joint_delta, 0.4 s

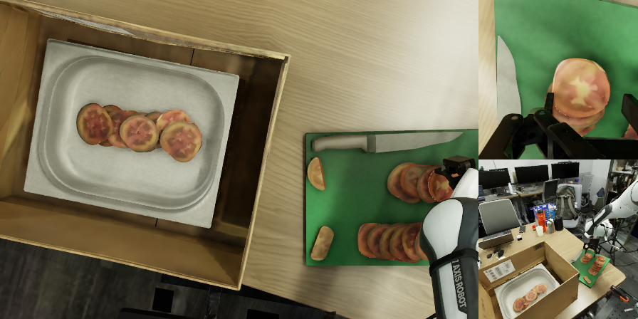R joints -42 39 14 -113 6 144 -147, 516 -231 46, -1 26 -97, -93 -35 -8, 68. Camera 670 83 1256, -13 4 -99, 15 -99 -6

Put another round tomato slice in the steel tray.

R506521498515490518508501
